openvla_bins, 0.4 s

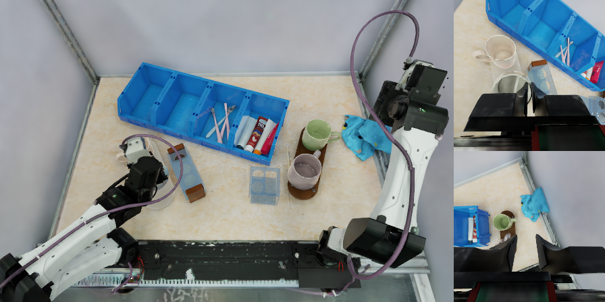R 425 -96 785, 29 -27 92, 92 33 -20, 45. L -218 42 924, -5 -55 83, 94 -30 -14, 7. Camera 964, -3 -49 -87

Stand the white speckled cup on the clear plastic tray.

128 128 128 128 128 128 135 128 129 128 127 128 128 0
